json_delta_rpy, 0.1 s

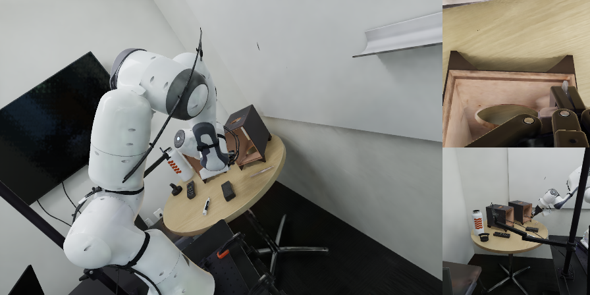R 466 -345 113, 50 -35 -79, 57 82 0, 4. Camera -583 -255 579, 94 -8 -34, -26 -80 -54

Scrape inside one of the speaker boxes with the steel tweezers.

{"arm": {"position": {"x": 1.6, "y": 1.8, "z": 10.3}, "rotation": {"roll": -2.2, "pitch": -2.0, "yaw": -0.1}, "grip": 0.00}}
